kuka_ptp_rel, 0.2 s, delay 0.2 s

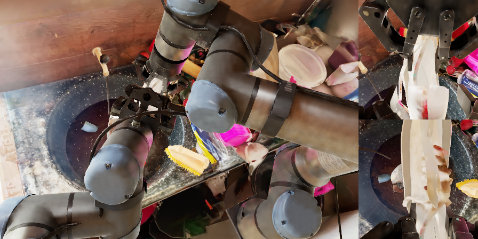R joints -47 -84 -108 -73 89 88, 431 -81 430, 9 5 -99, -71 -70 -10, 34. L joints -108 -78 -140 1 73 14, 391 -51 432, 63 -52 -58, -65 -76 -3, 77. Camera 105 131 982, 35 -37 -86, -42 -88 21

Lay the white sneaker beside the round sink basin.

R: GRIP(0.0)
L: PTP_REL {A1 -0.05, A2 -0.45, A3 0.13, A4 0.30, A5 0.04, A6 -0.04}
L: GRIP(77.6)
